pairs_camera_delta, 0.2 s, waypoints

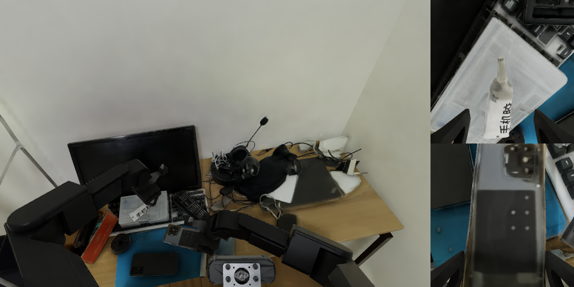R -55 339 900, -51 54 67, 18 -69 70, 75. L -252 208 961, 2 69 72, 73 48 -48, 61. Camera 946, -1 -69 -72

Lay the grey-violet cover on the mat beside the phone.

R: position x=-14 y=-13 z=-4 rotation rx=+2.0 ry=-3.6 rz=-2.8 grip=-17 | L: position x=-2 y=-4 z=-1 rotation rx=+0.4 ry=-0.5 rz=+0.7 grip=+1
